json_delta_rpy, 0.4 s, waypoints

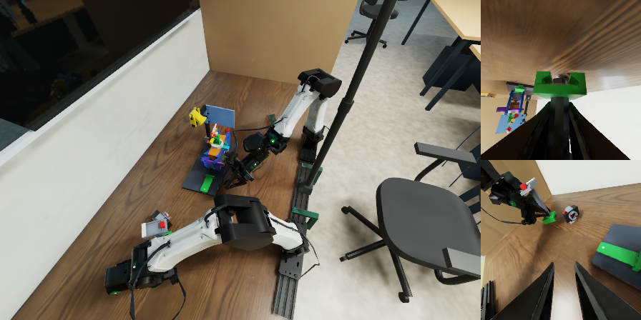R 288 139 124, 54 73 -42, 62 -69 -38, 29. L 422 380 88, 42 -56 -71, 80 60 0, 23. Camera 117 508 782, 19 -59 -79, -95 -31 0

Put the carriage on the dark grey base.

{"right": {"position": {"x": 0.0, "y": -0.2, "z": 0.0}, "rotation": {"roll": -0.1, "pitch": 0.1, "yaw": 0.0}, "grip": 0.30}, "left": {"position": {"x": -7.8, "y": -18.6, "z": 11.3}, "rotation": {"roll": -0.1, "pitch": -0.1, "yaw": -3.9}, "grip": 0.10}}
